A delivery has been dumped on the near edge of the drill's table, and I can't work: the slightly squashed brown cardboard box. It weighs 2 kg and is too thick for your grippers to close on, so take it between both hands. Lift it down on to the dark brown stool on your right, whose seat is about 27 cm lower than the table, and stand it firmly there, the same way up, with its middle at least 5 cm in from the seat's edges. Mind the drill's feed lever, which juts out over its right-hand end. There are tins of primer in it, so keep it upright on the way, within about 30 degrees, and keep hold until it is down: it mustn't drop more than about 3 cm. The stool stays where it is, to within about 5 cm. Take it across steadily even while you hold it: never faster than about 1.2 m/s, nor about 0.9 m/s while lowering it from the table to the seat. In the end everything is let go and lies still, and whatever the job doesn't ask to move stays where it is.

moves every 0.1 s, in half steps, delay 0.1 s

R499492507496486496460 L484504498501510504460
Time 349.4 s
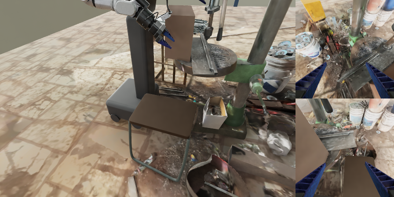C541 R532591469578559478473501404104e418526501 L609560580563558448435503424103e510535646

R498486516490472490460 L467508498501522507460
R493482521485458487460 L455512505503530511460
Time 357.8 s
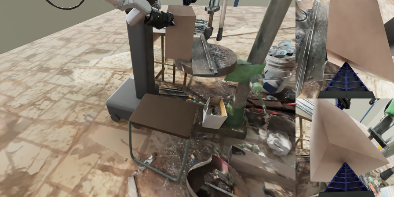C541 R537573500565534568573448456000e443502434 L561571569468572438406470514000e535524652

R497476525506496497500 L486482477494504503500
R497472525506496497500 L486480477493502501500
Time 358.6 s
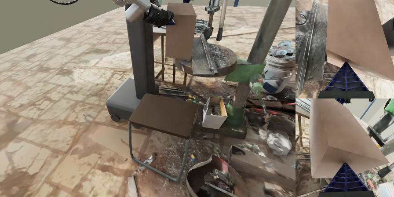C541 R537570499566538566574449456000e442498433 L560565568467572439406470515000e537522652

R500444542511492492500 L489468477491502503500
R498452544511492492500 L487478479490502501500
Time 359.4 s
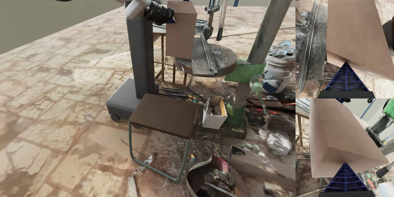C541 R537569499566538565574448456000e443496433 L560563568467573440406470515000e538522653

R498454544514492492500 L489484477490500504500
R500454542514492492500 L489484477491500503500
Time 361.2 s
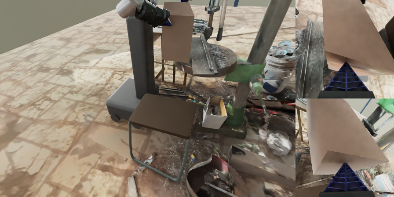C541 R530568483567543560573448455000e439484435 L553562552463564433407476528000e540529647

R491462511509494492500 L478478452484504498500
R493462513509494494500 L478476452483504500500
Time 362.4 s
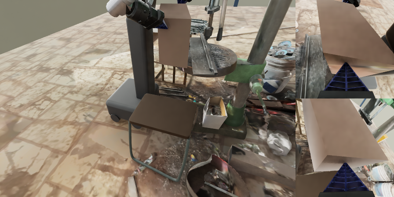C541 R522567467569549553572448455000e435475438 L545561535461559429409486539000e543537638

R496468516509494494500 L478474452486504500500
R498468521510494493500 L482476456487502499500
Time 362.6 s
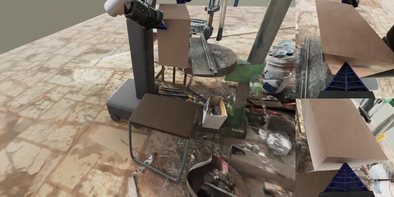C541 R521567464569550552572448454000e434475439 L544561532460558429409488540000e544538636

R498468521510492493500 L479474456486504497500
R497470520509492494500 L476472453484504498500
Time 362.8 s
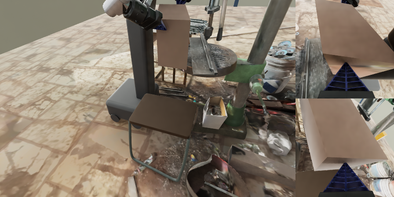C541 R520567462570550551572448454000e434474439 L543561531461558429410489541000e545539635

R496470518506494494500 L476472453484504498500
R497470520507494493500 L478472452486504497500
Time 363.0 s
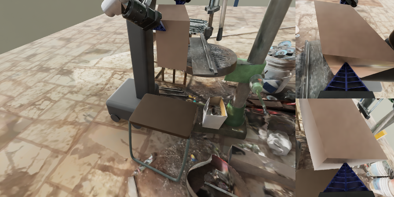C541 R519568459570552550572448454000e433474440 L542561528460558428410491543000e545540633

R497470520509494494500 L478472452486504497500
R497470520509494494500 L476472453486504497500
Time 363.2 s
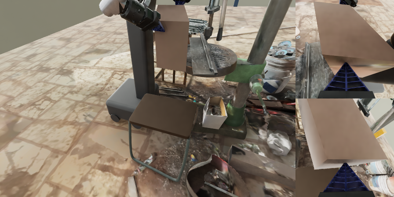C541 R518568456570553548571447454000e432473441 L540561525461558428410494544000e546541631

R497470520509492494500 L476472453486504497500
R501472524509492494500 L479470456486504500500
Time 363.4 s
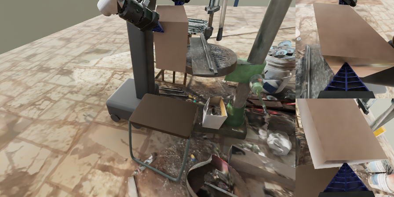C541 R516568454570554546571447454000e432473442 L539561523461558428411496545000e547543628

R501474524509492494500 L479472456486504500500
R500474523509492494500 L479474453486504497500
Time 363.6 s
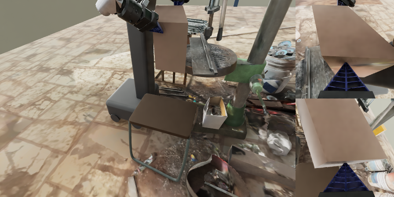C541 R515568451570555545571447454000e431472442 L538560520461557428412498547000e548544626

R500474520509494494500 L476474453486504497500
R498474521509494494500 L476472453486504497500
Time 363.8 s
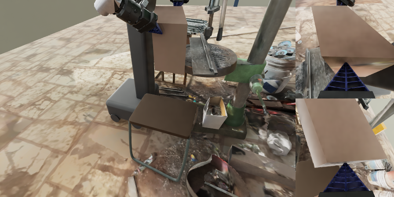C541 R514568449570556544571447453000e431472442 L537560517461558428412500548000e548545624

R498476521509492494500 L476472453484504498500
R501476521507492496500 L476472453484504498500
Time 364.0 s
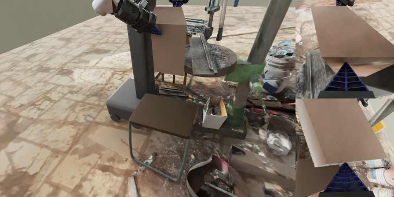C541 R513568446570557542571447453000e431472443 L535560515461557428413502549000e549546621

R501476521507494496500 L479472453486504497500
R503476525509494494500 L480472457487504499500
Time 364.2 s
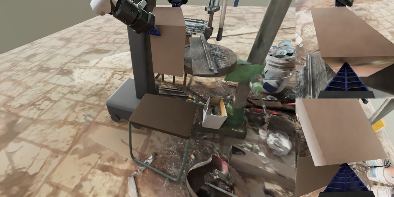C541 R512568443570559540571447453000e430471443 L534561512461557428414505550000e549546619

R503478525509492494500 L478474457487504499500
R503480523509492494500 L476476456487504499500
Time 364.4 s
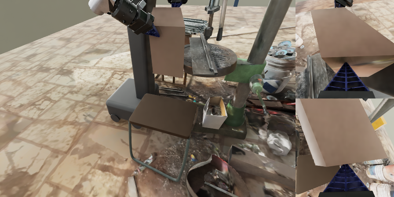C541 R510569440570560538571447453000e430471443 L533561509461557428415508552000e550547615

R503482523509492494500 L475476455487504499500
R504482524509492494500 L476476456486504497500
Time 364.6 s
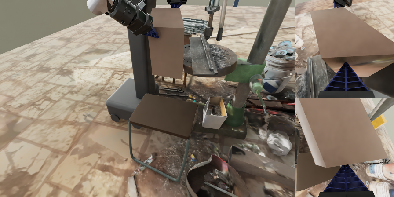C541 R509569438570561537571447453000e430471443 L532561507461557428415509552000e550548614

R504482524509492494500 L476476456486504497500
R506482523509492494500 L476474453484504498500
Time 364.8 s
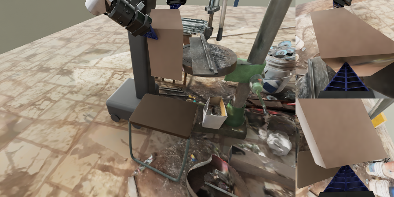C541 R508570435570562535571447453000e430471443 L530561504462557428416511553000e550549611

R506482523509492494500 L476474453484504498500
R508482528509492494500 L478474457487504499500
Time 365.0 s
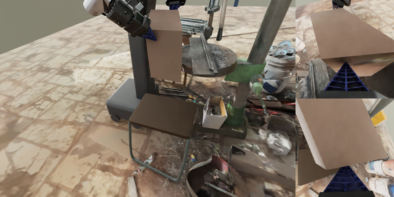C541 R506570432570563533570447453000e430471443 L529562501462557427417514554000e549550608

R507486530509492494500 L476476459487504499500
R507490527509492494500 L475478457487504499500
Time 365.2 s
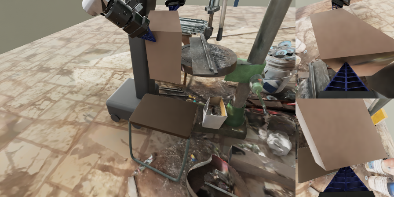C541 R505571430570564532570447453000e430471443 L528562499462557427418515555000e549550606

R508490526509492494500 L473478456486504500500
R510490524509492494500 L476478456484504498500
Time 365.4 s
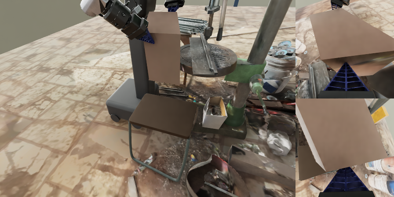C541 R504573427569566530571447453000e430472443 L526563496462557427419518556000e549551604

R510490527510492493500 L476480456486504497500
R510490527511492494500 L475478455487504499500
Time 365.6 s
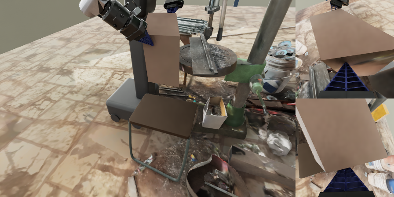C541 R503573426569566529571447453000e430472443 L525564494462557427420519557000e548551602

R511490526510492496500 L475476455486504500500
R513488530510492493500 L476474459486504500500
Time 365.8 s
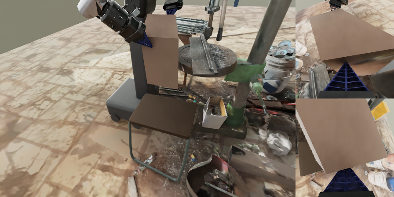C541 R501575422568568527571448453000e431473442 L524566491462557427421521558000e548552600

R513494533510492493500 L478478460486504500500e507498482
R514498531510492493500 L476482459486504500500e510496484
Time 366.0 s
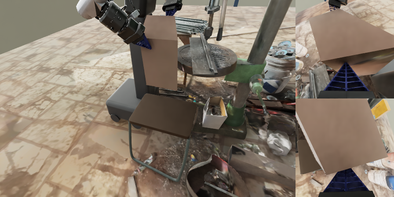C541 R500576421568568526571447453000e431473442 L523566490462557427422522558000e548552599

R515500533510492493500 L478488463487502499500
R515500533510492493500 L478486463487502499500
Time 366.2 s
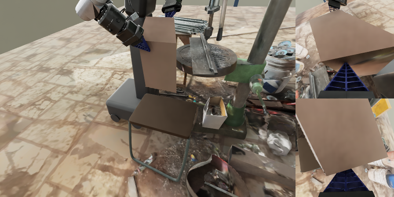C541 R499578419568569525571448452000e431474441 L522568488462557427423524559000e549551598

R514502528509492494500 L475484460486504500500
R514502528509492494500 L473482459484504498500
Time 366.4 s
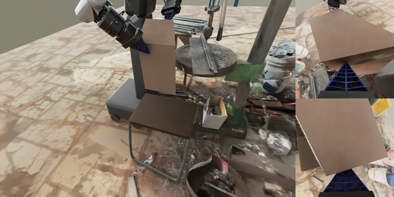C541 R497580417567570523571448452000e432476440 L520571486463558427424526560000e548552597

R515502527509492494500 L473482459484504498500e509496480
R518500530510492493500 L475478463486504500500e514494483
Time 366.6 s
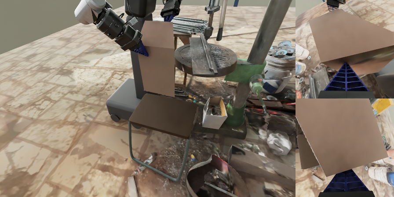C541 R496583415567571522571448453000e433477440 L519573483463557427425528560000e548552596

R520500537510492493500 L479482467486504500500
R520504537510494493500 L482488467486502500500
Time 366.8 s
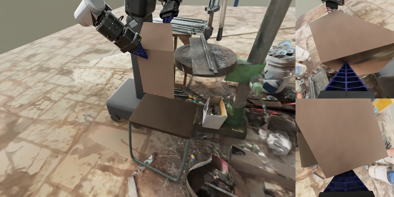C541 R496584414566572521571448453000e433479439 L518575482462558427427530561000e549551595

R518508535510494493500 L479490467486502500500
R518510535510494493500 L476488467487504501500e503498486
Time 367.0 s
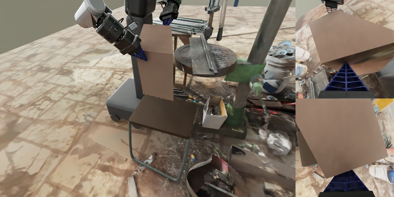C541 R495586413566572520571449452000e433480439 L518577482463558427428531561000e549551595

R515510535509494494500 L475486466487504501500e506496483
R517510537509494494500 L479486465486502500500
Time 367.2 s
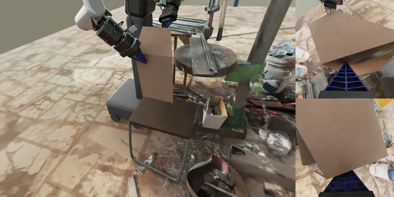C541 R494589412565573519571449452000e433482439 L516580481463558428429532562000e549551594

R517510537510494493500 L479488465484502498500
R520506537510494493500 L478480466486502500500
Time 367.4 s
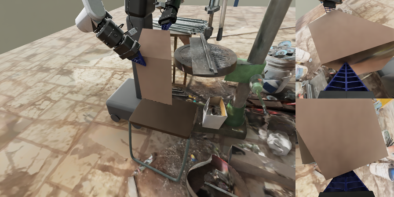C541 R493592411565574518572449452000e433484438 L516582480463558428430534563000e549551594

R520508540510494493500 L478480469486504500500e506496486
R521512541510494493500 L478484469484504501500e509496486
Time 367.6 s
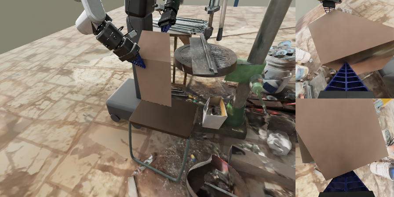C541 R493594410564575517572449452000e433486438 L515585479464559428431535563000e549551593

R521514544511494494500 L480488469486504500500
R521514544511494494500 L482488470486504500500
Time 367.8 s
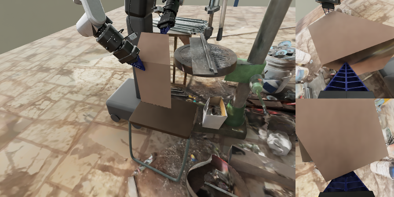C541 R492597409563576516572450452000e433488438 L514587478463558428432536564000e550551593

R520516543510494493500 L479486467484502498500
R518518541510494493500 L478484466484502498500
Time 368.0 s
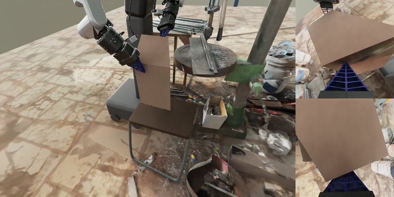C541 R492599409563576515572450452000e433490438 L514591478464559428434538564000e550551593

R520516543510494493500 L475484466484504501500e510494482
R521512544510496493500 L478478466484504501500e514492480
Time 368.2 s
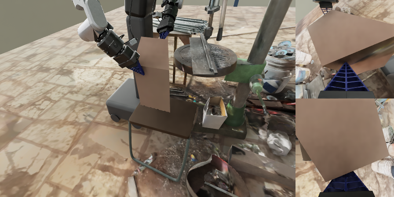C541 R491602408562577514573450453000e433492439 L513594477464559428435539565000e549551592

R522512548510494493500 L482480467486504500500
R521516550511494494500 L480482469486502500500
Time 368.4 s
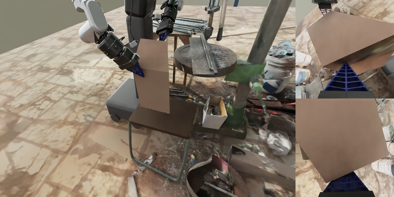C541 R491605408562578513573450453000e433494439 L512596477464559428436540565000e551550592

R521520547511494494500 L479482467483504500500
R521520547511496494500 L475482466482504501500e507496482
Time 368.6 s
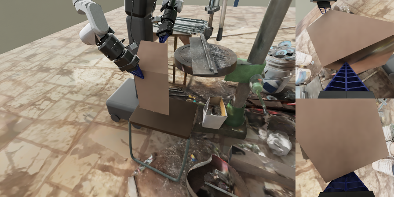C541 R490607408561579512573451453000e433496439 L512599477464560428438542566000e550551591

R522520548511496492500 L476484465484504501500e507494479
R522520551511494492500 L479482467484504498500
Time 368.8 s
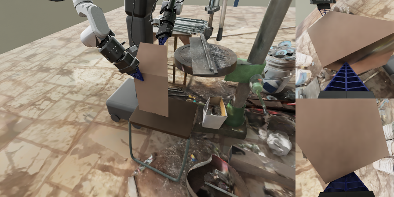C541 R489610407560579511573451452000e433498439 L511602477464559428439544566000e551550591

R522522551511494494500 L478482466486504500500
R522516548511494494500 L473476464483504503500e502496479
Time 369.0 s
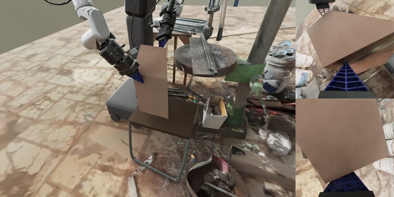C541 R489613408560580510573451453000e433501440 L511605477465560428441545567000e551550590

R522518551513496493500 L475474463483504503500
R524520552513496493500 L478476463483504500500
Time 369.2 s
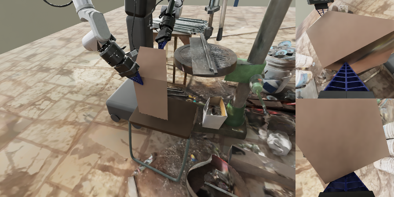C541 R489615407559580509574452453000e434503440 L510608476465560428442546567000e551550589

R522524554513496493500 L476480465483504500500
R524524552510494493500 L471478462483504503500
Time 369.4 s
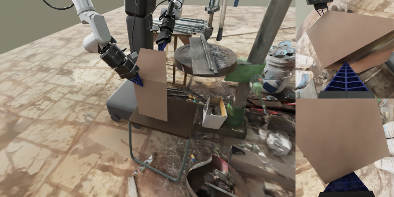C541 R488619407558581509573452452000e434505440 L511612476465560428444548567000e551550588

R522524554511494494500 L471478462484504501500
R524524555513496493500 L471476462484504501500e499496473
